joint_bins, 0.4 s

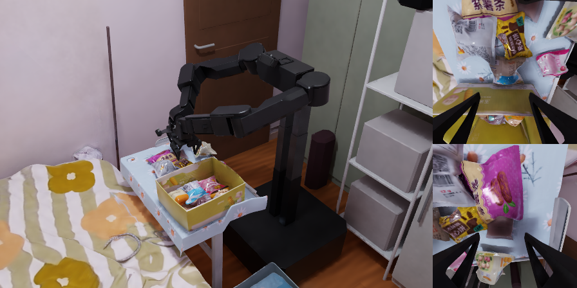R joints -59 45 83 -96 -87 -58 60, 445 -268 80, 11 -2 -99, -14 -99 1, 81. L joints 82 3 -106 58 81 -27 -70, 480 -86 141, 2 1 -100, -100 1 -2, 86. Camera 1211 1250 1241, -46 -68 -56, -83 56 0

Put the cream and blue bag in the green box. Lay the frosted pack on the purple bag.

128 128 128 128 128 128 128 204 115 133 121 112 117 122 141 224
